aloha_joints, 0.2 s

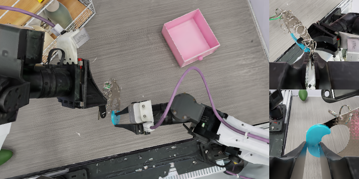R joints 52 74 32 33 -32 -8, 170 48 195, 10 99 -14, 99 -9 6, 28. L joints -26 91 100 -76 38 -15, 224 73 298, 1 -69 -72, -34 -68 65, 7. Camera 141 5 764, 18 -4 -98, -22 -98 0
[-0.457, 1.584, 1.753, -1.330, 0.662, -0.259, 0.08, 0.903, 1.296, 0.557, 0.577, -0.559, -0.147, 0.33]

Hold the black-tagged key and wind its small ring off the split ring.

[-0.465, 1.636, 1.822, -1.424, 0.695, -0.314, 0.00, 0.943, 1.347, 0.512, 0.733, -0.487, -0.052, 0.00]
